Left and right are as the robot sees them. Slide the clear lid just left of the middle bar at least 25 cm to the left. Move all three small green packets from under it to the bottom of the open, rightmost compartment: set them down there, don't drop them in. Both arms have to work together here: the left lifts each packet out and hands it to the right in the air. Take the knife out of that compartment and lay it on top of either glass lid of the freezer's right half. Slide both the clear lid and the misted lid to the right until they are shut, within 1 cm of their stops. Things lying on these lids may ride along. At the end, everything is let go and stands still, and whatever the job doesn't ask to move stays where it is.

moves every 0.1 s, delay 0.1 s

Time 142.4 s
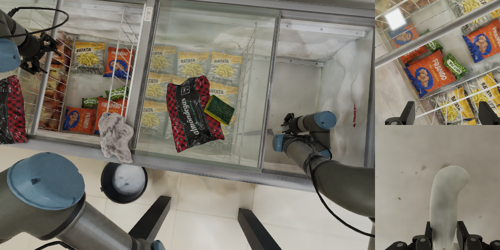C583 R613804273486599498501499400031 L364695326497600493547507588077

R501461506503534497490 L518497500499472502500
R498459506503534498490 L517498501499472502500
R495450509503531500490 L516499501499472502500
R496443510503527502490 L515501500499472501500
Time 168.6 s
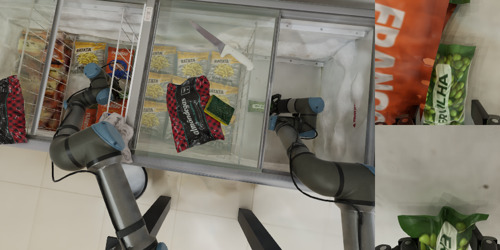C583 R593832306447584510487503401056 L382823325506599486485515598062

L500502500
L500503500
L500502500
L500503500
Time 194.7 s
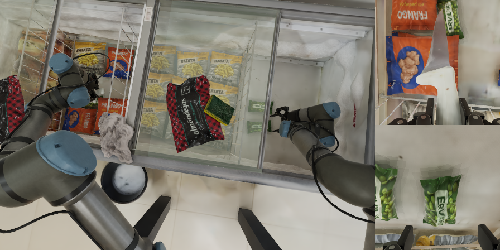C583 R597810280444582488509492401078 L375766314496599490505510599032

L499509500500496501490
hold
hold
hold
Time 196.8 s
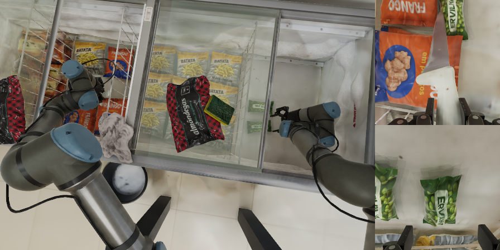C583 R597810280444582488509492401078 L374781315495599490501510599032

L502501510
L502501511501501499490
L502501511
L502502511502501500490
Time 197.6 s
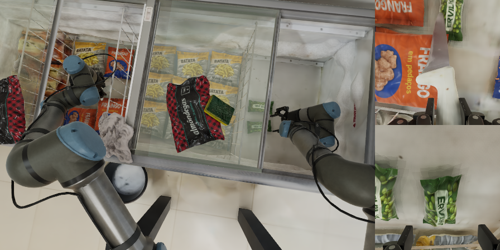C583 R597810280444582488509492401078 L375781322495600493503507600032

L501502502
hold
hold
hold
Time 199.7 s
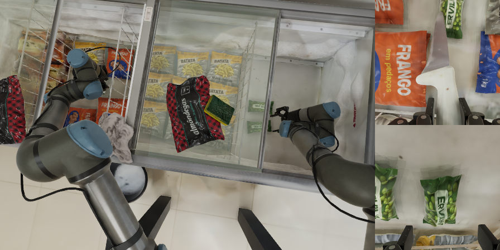C583 R597810280444582488509492401078 L378782332494600497507503600032

L496484497
L491479491499506500490
L485478489497512501490
L481481485495519503490
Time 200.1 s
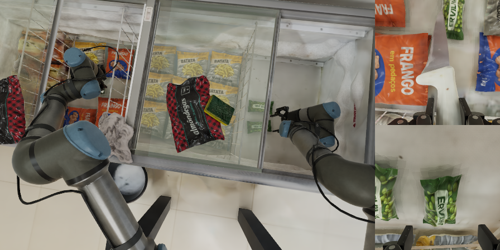C583 R597810280444582488509492401078 L377777330494600496511504599032

L479482484493522504490
L477486483493524504490
L475489484493524503490
L473494485493523503490
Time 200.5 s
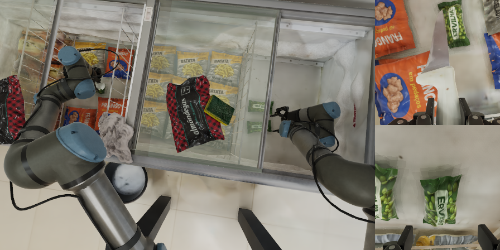C583 R597810280444582488509492401078 L369772323487599490541514590032

L472498486493523503490
L471501486492524504490
L471504486492524503490
L472505485492524503490
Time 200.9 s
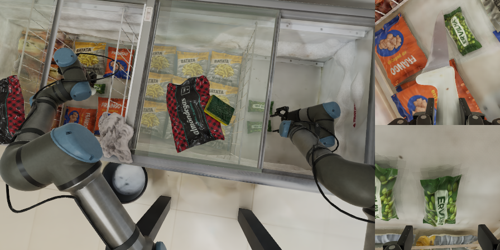C583 R597810280444582488509492401078 L358772318479597486565525572032

L471504486493523503490
L471504485493524504490
L471505485492524504490
L474505486492523503490
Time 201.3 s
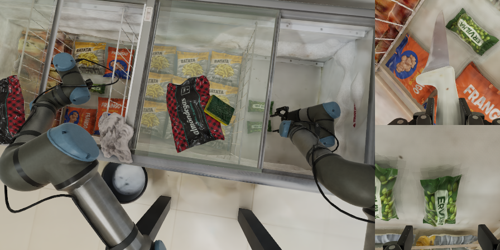C583 R597810280444582488509492401078 L348773314470594485582533547032

L475505487493521503490
L485503491496512501490
L493502495498505501490
hold
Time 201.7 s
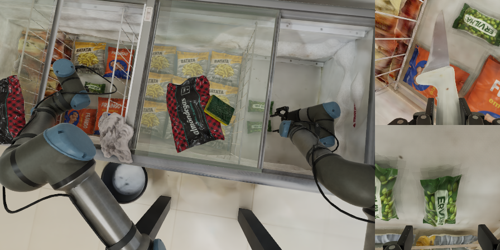C583 R597810280444582488509492401078 L342774310466593485588537529032

hold
hold
hold
L502512499502502503490
L504523498504505506490
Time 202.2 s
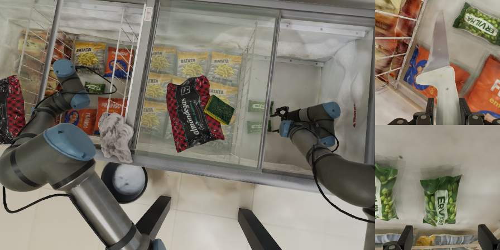C583 R597810280444582488509492401078 L342775311464592485588538529032

L504530501503504506490
L502527507501502503490
L500523510499500500490
L500520509499500498490
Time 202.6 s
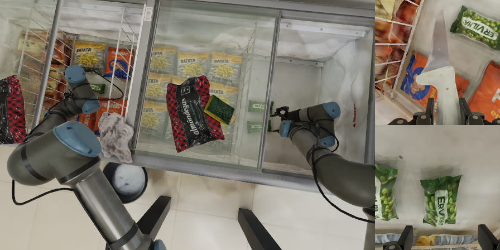C583 R597810280444582488509492401078 L343785312459591489587542527032

L501514506
L501510505499500497490
L503505501498501498490
L504502501498502498490
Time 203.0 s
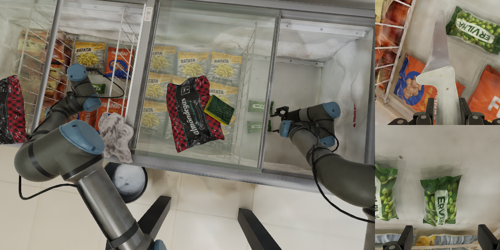C583 R597810280444582488509492401078 L343789314462592488588540526032

L506498499498502499490
L507496499497502498490
L509494500497502498490
L508492501497503499490
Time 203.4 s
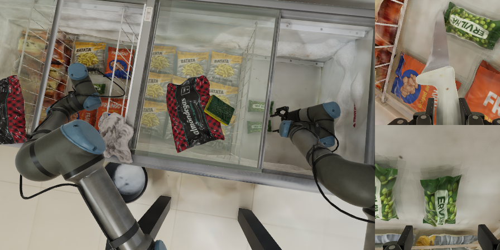C583 R597810280444582488509492401078 L345789314464592485589539522032

L510491502496503499490
L511491501495504499490
L512490502495504498490
L513489502495505498490
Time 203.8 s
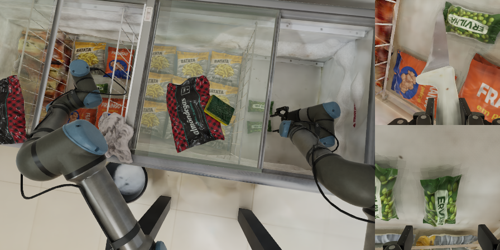C583 R597810280444582488509492401078 L350787314464592482591538516032

L513489502495504498490
L513489503495504498490
L511490503496504498490
L511491503496504498490
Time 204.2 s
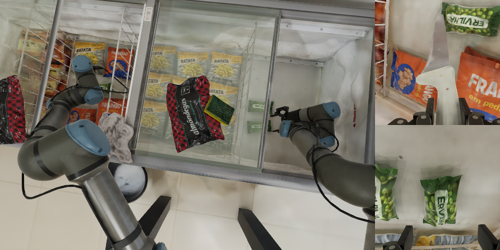C583 R597810280444582488509492401078 L354784314466591478592537510032

L508493501498503498490
L505494501
L501496500
L500497500
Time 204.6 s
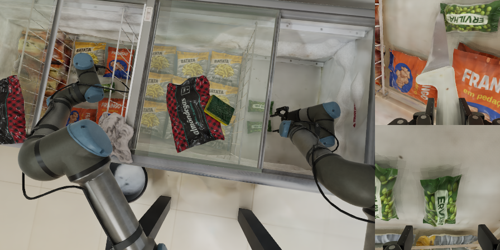C583 R597810280444582488509492401078 L357782314467592477593535506032

L500498500
L499498501
L499498501
L499498501
hold
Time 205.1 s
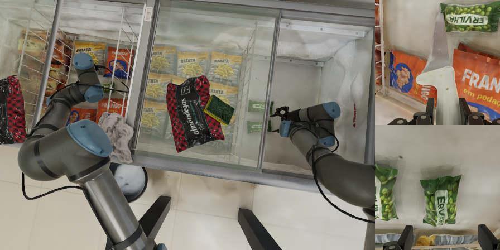C583 R597810280444582488509492401078 L357782314467592477593535506032

hold
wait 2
L502499500499501499490
L504498500499502498490
L506498501499503498490
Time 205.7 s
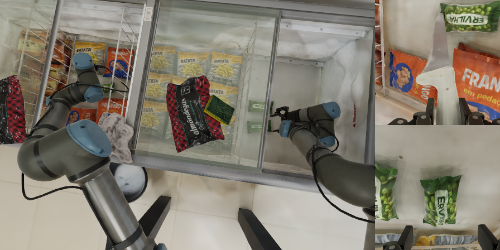C583 R597810280444582488509492401078 L357782314468592476594534505032

L507497503500503497490
L509498503499503497490
L510497503499503496490
L510497504499503496490
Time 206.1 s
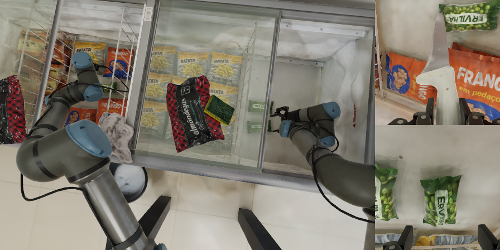C583 R597810280444582488509492401078 L359781315470593477595531501032

L509497505500504496490
L508498504500503496490
L507498503500503497490
L506498502500502497490
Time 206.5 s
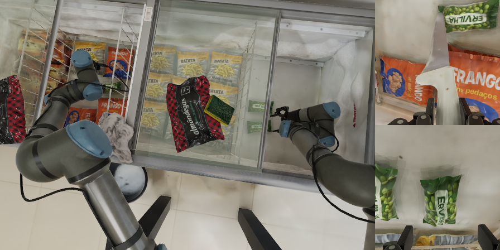C583 R597810280444582488509492401078 L362780316474594477596526497032

L504498502
L503500501
hold
hold
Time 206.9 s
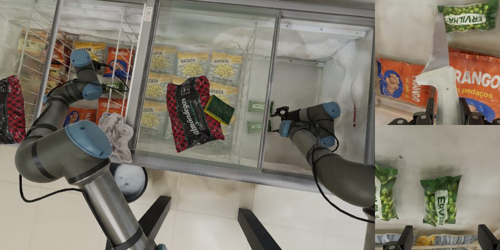C583 R597810280444582488509492401078 L363780316475594478597524496032

hold
L503500501
L505500501500501499490
L506500501500502498490
L506499501500503497490
L507498501500503496490
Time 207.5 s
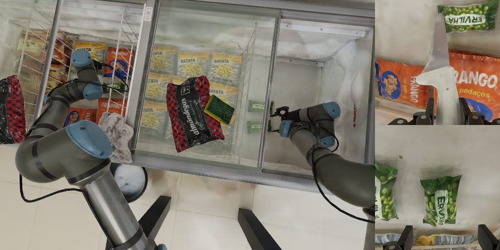C583 R597810280444582488509492401078 L365780317477595478597522494032

L509498501500503496490
L510499501501503496490
L511500500501502496490
L511500500501501496490
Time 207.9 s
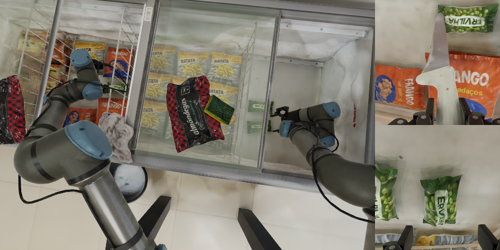C583 R597810280444582488509492401078 L368779317481596480598517491032

L510500500501501496490
L508500500501501497490
L506500501
L500498501
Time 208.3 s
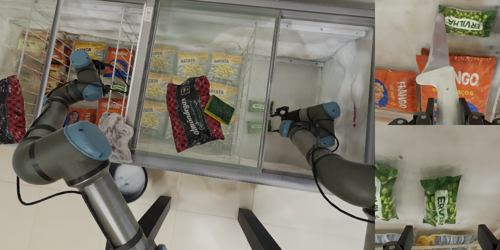C583 R597810280444582488509492401078 L371779317485597481599514490032

L497497501
L494491497
L493486494
L496475489
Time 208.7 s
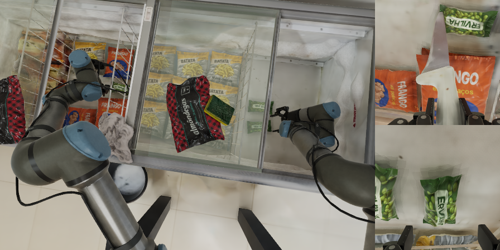C583 R597810280444582488509492401078 L370777316485597481599513490032

L499469487
L500477490
L499490496
hold
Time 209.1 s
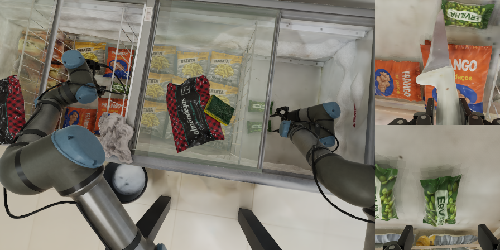C583 R597810280444582488509492401078 L370769313485597481599513490032

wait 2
L499493499
L499485500
L499472500502498498490
L499465501504496496490
L502453500506495495490
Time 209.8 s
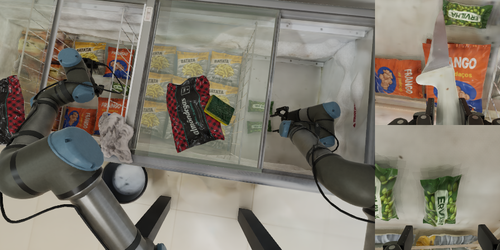C583 R597810280444582488509492401078 L370761313487598483599512492032

L505446500506495496490
L507440500506495497490
L507439500506494497490
L508433501505492498490
